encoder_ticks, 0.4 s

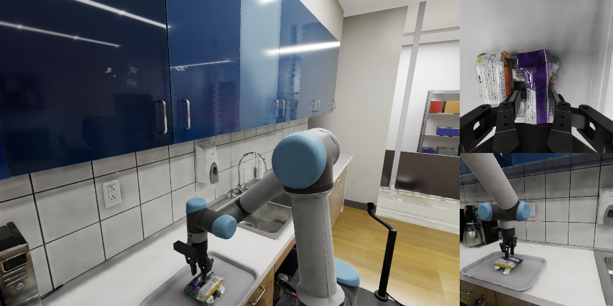R joints -183 -79 124 -135 -90 -93, 461 113 73, 0 0 -100, 100 0 0, 39. Camera -75 666 727, 56 -80 -23, -82 -57 0
-31,1144,3464,511,1024,992,39

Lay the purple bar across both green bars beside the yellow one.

-31,1043,3379,699,1024,991,85
